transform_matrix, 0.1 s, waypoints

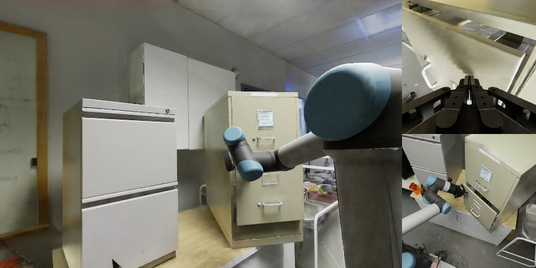R 575 -207 386, 36 -74 -57, 58 -30 76, 1. Camera -27 518 539, 80 -59 3, -59 -80 -2
matrix: 0.733 0.576 0.362 0.575 0.603 -0.303 -0.738 -0.207 -0.316 0.759 -0.570 0.386; gripper: 0.001

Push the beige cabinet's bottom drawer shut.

matrix: 0.733 0.575 0.364 0.592 0.605 -0.305 -0.736 -0.214 -0.312 0.759 -0.571 0.385; gripper: 0.000
